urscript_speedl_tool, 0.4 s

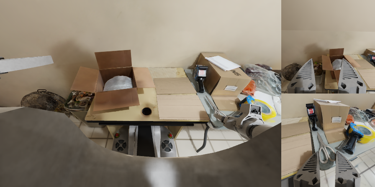R 474 520 322, 25 69 68, 94 0 -34, 70. L -311 134 258, -1 35 94, 100 -2 1, 119. Base. Head 0 45. Camera 550, 0 71 70, 100 0 0

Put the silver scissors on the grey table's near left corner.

speedl(in_tool([-0.004, 0.001, 0.012, -0.03, 0.03, 0.02]), a=5) # right
rq_move(192) # right
speedl(in_tool([0.000, 0.000, 0.000, 0.00, 0.00, 0.00]), a=5) # left
rq_move(2) # left
set_base([0.000, 0.000, 0.000])
set_head([0.00, 0.00])
